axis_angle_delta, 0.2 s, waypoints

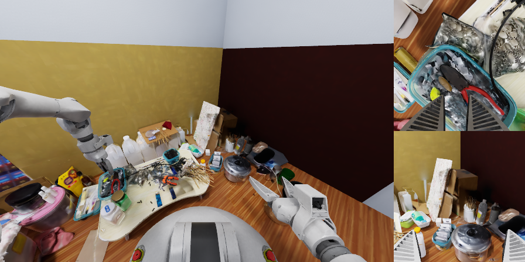R 336 -262 271, 94 -1 -34, -1 -100 1, 119. L 484 541 134, 1 1 -100, -29 -96 -1, 32. Base. Camera 36 24 706, 84 0 -55, 0 -100 0

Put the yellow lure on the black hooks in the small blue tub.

right position: 0.0 0.0 0.0
left position: 0.3 1.8 -0.7; rotation: 0.03 0.12 -0.99 2.1; gripper: 3.3
base: 0.0 0.0 0.0
